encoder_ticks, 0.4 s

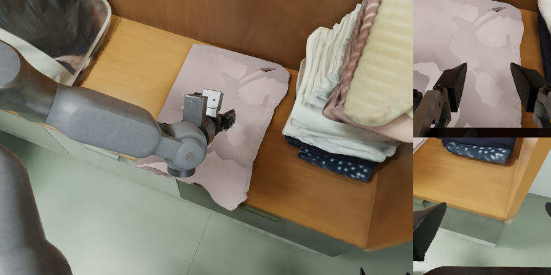R joints -118 71 73 137 25 -30 -33, 307 -336 195, 80 20 -56, 27 -96 3, 98. L joints 132 51 -75 -117 -134 -23 -49, 562 139 204, 75 -7 -66, 7 -98 18, 49. Camera 117 15 989, 40 16 -90, 37 -93 0
701,2856,2874,3607,2330,1711,1675,98,3551,2632,1193,717,521,1785,1486,49

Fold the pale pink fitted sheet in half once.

done
